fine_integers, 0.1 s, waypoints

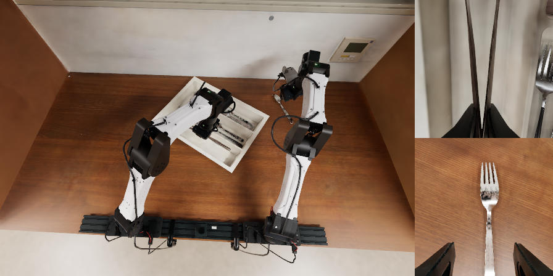R 568 -350 107, 35 4 -94, 38 -92 10, 46. L 366 16 83, 8 16 -98, 86 -52 -1, 9. Camera -29 -22 819, 45 2 -89, 5 -100 0
56820,-35013,10740,29961,6199,5522,4616,36614,1628,8350,-26423,-14926,-2204,939

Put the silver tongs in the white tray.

56943,-35836,8468,30123,5983,5259,4660,36612,1630,8384,-26496,-14986,-2268,0
